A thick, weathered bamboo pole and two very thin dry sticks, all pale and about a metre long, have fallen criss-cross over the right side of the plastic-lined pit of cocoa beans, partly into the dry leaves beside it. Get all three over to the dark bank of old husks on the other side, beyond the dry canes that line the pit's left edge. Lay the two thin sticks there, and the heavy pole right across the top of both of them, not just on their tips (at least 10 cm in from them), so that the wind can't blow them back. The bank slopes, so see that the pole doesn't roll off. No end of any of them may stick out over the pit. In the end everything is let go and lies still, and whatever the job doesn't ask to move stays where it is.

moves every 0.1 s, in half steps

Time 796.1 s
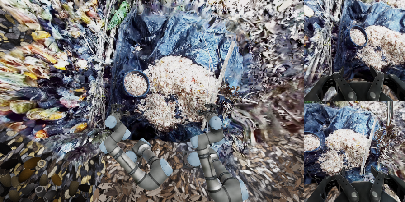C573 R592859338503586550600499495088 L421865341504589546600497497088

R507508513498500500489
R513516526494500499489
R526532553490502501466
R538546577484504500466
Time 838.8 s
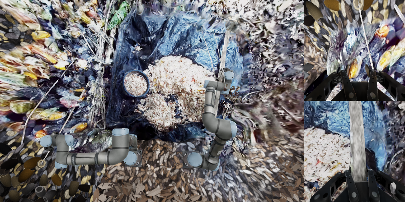C573 R653929431508596526597499475046 L298876289485597518427477564060

R386412461493434469490 L664484584473600485522
R374408458496430467490 L666484585476602483513
R366406455498428466490 L664484584478604481500
R360408453500426464490 L660480582480604480500
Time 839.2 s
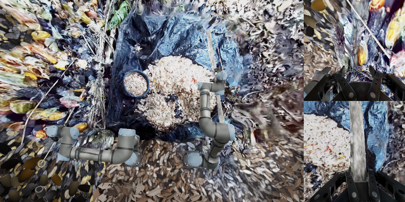C573 R637917425513595527599485507046 L320874301499600510464491593082

R356410452504426464490 L658482582485604476500
R352412452506424464490 L656482581487604474500
R347416449508424465490 L654482579491602471500
R343420449512424465490 L654482579493602469500
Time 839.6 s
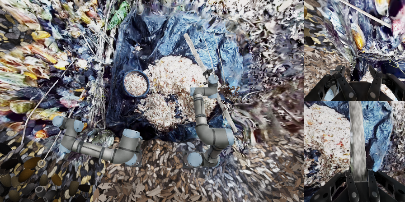C573 R621908421517593533590472532046 L337872310511599502500498600082

R339424446514424467490 L652482579498602466500
R335426446518424468490 L652482579500602464500
R329430445519424470490 L654482579504600460500
R325434443521424472490 L654482579507598458500
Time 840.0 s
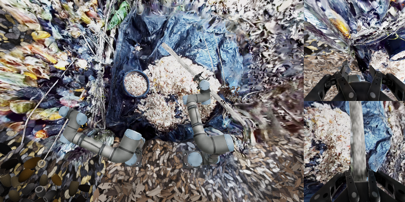C573 R599898414517588545568457559046 L358870320526596492546495589082

R321438442525426475490 L656482581509596455500
R317440440527426475490 L656482581511596453500
R313444439529426477490 L658482584515594451500
R310446437530424479490 L660482586518592448500
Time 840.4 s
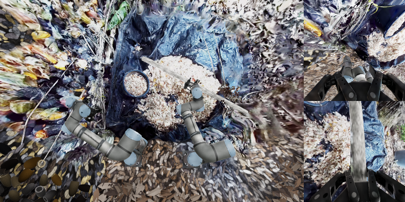C573 R577890407509581558543444571046 L377868330540590483575479563082

R306450436530424481490 L664482586522590446500
R302452434532424485490 L667482589524588444500
R296456431534424488490 L671482591529586441500
R292458431533424490490 L673482591531584439500
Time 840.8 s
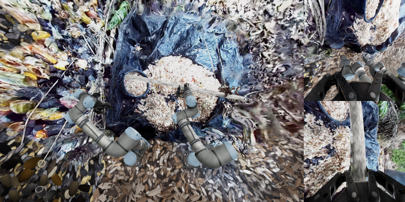C573 R553885399494572569515432572046 L397866341552582474585456530082

R287460428535424494490 L677482594535580437500
R285464428535424496490 L681480596537578436500
R279466425534424500490 L684480599539574436500
R277470423534424502490 L686480599541572434500
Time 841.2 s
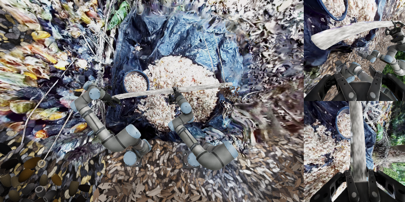C573 R527880391472562573492423563046 L419864352562571466573432494082

R273474421534424504490 L675482594539564438500
R271476419534424506490 L662482586539558442500
R271482421533426508490 L633486571531546453500
R275486421531428511490 L608488558526536463500
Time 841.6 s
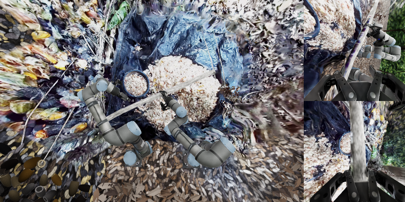C573 R500877382449551569477415546046 L438862362569560460551420467082

R291488425529434511490 L572492540517524474500
R304492430525440513490 L546496525512514485500
R330492439521448510490 L525498515507508491500
R351492445519454510490 L511500507502504496500
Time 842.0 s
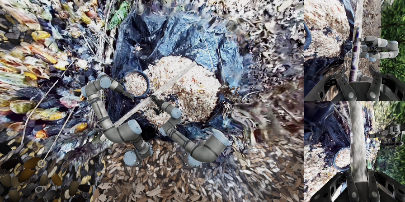C573 R479876374432543559471410532046 L445861366571557458541419459083

R380494457515464508490 L506500505
R403496465511470507490
R434496477508480505490
R459498485506486505490
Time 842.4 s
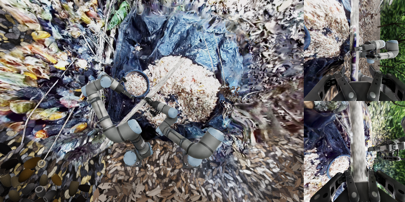C573 R464876369422537550470407522046 L446861366571556457540418458083

R477498491504492502490
R489498495
R492500497
R494500499
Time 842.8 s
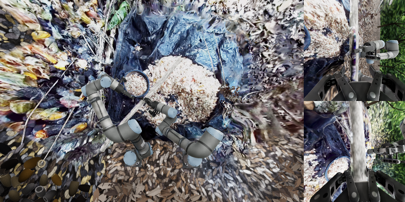C573 R463875368420536549470407520046 L446861366571556457540418458083

hold
hold
hold
hold
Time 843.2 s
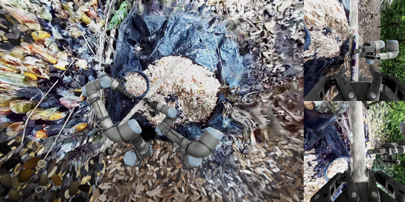C573 R462875368420535548470406519046 L446861366571556457540418459083

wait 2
L513514493
L526526487
L551550473
L572570464
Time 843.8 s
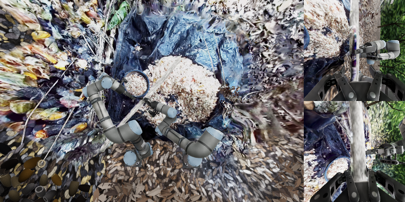C573 R462875368420535548470406519046 L448864365571556457540418459083

L581576459
L583576457
L577566458
L571558459
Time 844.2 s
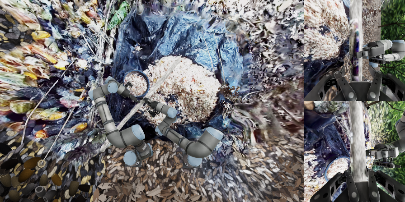C573 R462876368420536548470407520046 L457873360571556457540418459083

L552542469500500500460
L536528480500500500460
L524516486500500500460
L515508494
